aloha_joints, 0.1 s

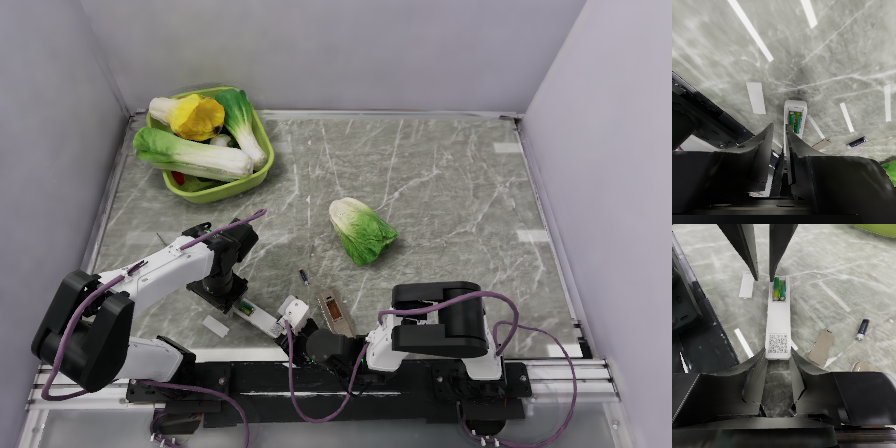R joints 84 115 33 59 26 11, 104 107 18, 52 78 -34, 84 -55 0, 35. L joints -30 77 40 -58 -11 -86, 151 219 50, 4 20 -98, 83 -55 -8, 21. Camera -191 19 969, 51 -3 -86, -1 -100 3
[-0.525, 1.347, 0.702, -1.006, -0.193, -1.498, 0.24, 1.469, 2.012, 0.572, 1.032, 0.453, 0.198, 0.40]

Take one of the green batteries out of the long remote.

[-0.528, 1.346, 0.709, -0.942, -0.204, -1.502, 0.23, 1.469, 2.012, 0.572, 1.032, 0.453, 0.198, 0.26]
